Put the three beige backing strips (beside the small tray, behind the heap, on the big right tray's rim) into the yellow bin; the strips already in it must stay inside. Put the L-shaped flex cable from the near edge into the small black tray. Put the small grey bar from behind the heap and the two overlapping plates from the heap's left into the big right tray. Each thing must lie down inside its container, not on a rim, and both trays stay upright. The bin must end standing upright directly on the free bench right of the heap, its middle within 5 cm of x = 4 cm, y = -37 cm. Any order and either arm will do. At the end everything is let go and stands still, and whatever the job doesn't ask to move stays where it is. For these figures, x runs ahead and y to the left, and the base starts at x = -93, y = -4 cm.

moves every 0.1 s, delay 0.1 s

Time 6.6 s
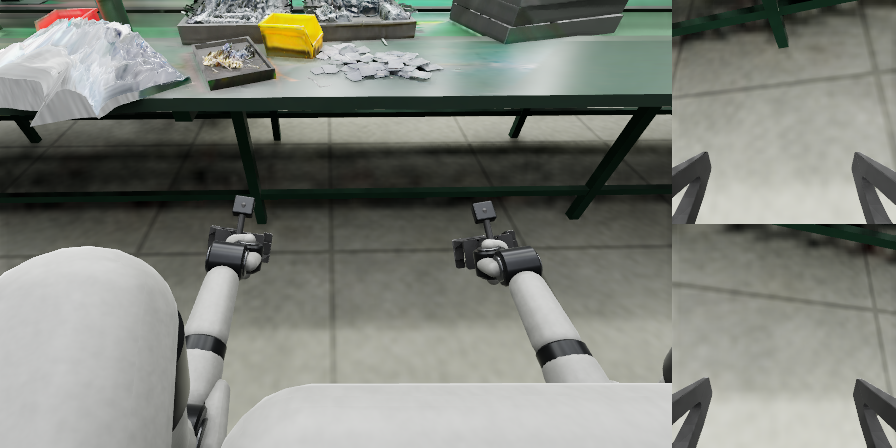C546 R585657384512566574598479503090e575603267 L442654386485565575598521501089e455603268

R500478500e500478500 L500478500e500478500
R500478500e500478500 L500478500e500478500
R500479500e500478500 L500478500e500478500
R500479500e500478500 L500478500e500478500
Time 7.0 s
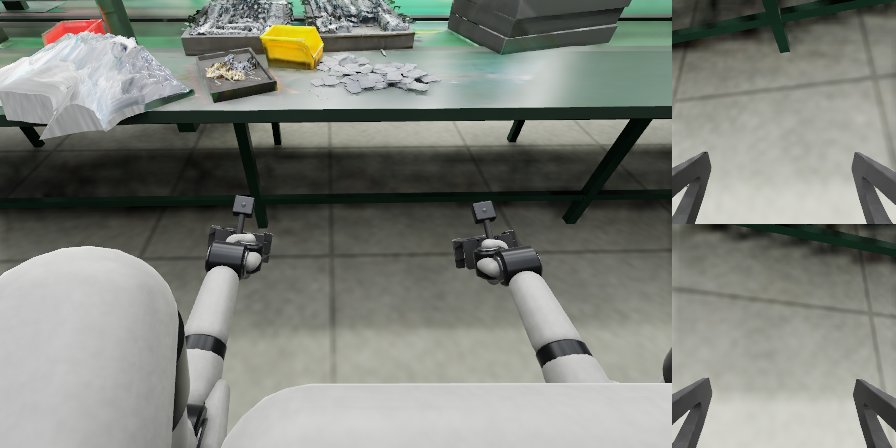C546 R583654384512566574598479503090e573601267 L440652386485565575598521501089e452600268

R500478500e500478500 L500478500e500478500
R499478500e500478500 L500478500e500478500
R499478500e500478500 L500478500e500478500
R500478500e500478500 L500478500e500478500
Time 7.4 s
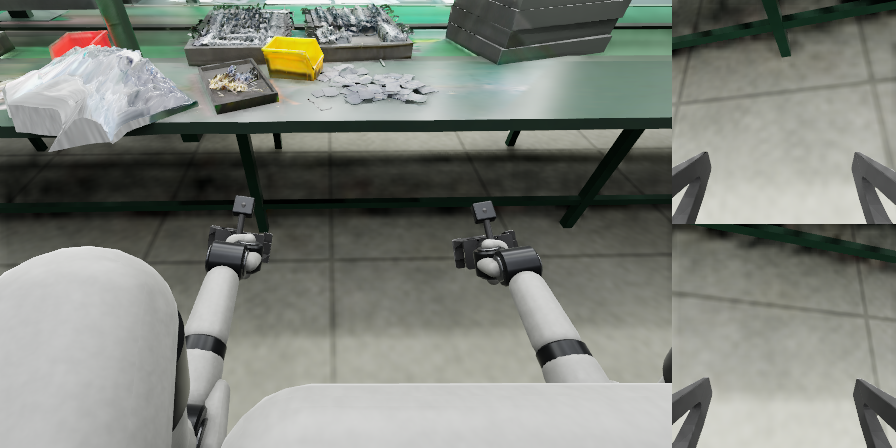C546 R586657385512566574598479503090e576603267 L443654386485565575598521501089e456603268

R500478500e500478500 L500478500e500478500
R500478500e500478500 L500478500e500478500
R500478500e500478500 L500478500e500478500
R499479500e500478500 L500478500e500478500
